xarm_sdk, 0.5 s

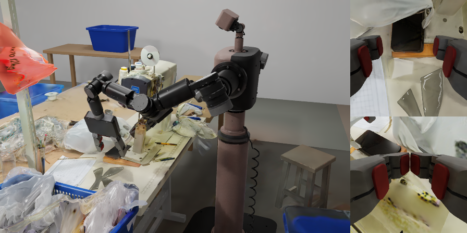R 536 97 66, 63 47 -62, 58 -81 -2, 12. L 539 297 58, 10 -47 -88, -99 -4 -9, 106. Camera -372 1719 847, 35 -87 -34, -93 -37 0
right.set_servo_cartesian([535.9, 96.7, 66.0, -177.9, -51.6, 34.0])
right.set_gripper_position(94)
left.set_servo_cartesian([538.6, 297.2, 58.2, -173.9, -28.3, -90.7])
left.set_gripper_position(850)

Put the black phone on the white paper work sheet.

right.set_gripper_position(89)
left.set_servo_cartesian([541.4, 283.0, 38.7, -174.4, -28.4, -89.9])
